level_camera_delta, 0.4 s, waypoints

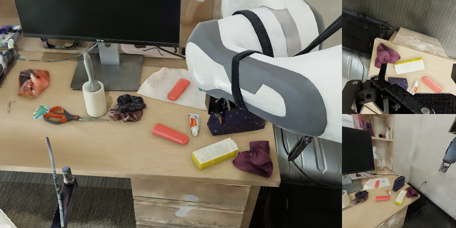R 148 565 553, 11 99 10, -98 13 -17, 88. Camera 936, 0 71 70, 100 0 0

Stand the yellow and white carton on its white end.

R437527630527515521500
